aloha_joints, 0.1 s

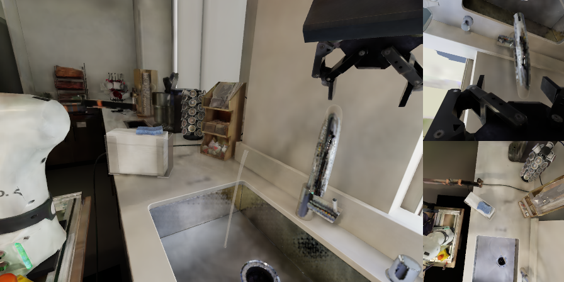R joints 72 -21 -103 -97 10 123 -63, 575 -365 402, 54 21 -82, -37 93 -1, 88. Camera 207 -533 422, 45 84 -31, 89 -46 6
[1.253, -0.359, -1.802, -1.695, 0.183, 2.144, -1.098, 1.00]

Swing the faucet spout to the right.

[1.234, -0.369, -1.767, -1.687, 0.200, 2.110, -1.126, 1.00]
